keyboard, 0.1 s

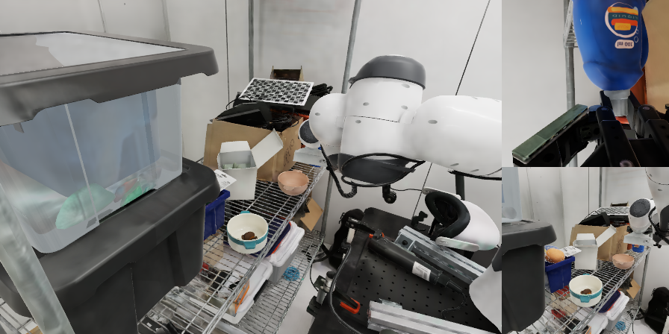R 265 474 1074, 27 44 86, -95 -3 31, 19. Camera 650, 0 49 87, 100 0 0

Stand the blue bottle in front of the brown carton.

> a2 f2 x19
